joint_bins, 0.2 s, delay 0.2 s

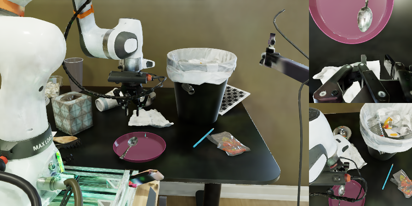R joints -11 21 -8 -140 3 158 -22, 434 -162 95, -6 -1 -100, 0 100 -1, 38. Camera -532 -370 562, 91 11 -40, 13 -99 0

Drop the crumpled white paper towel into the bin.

128 135 131 142 129 125 128 110
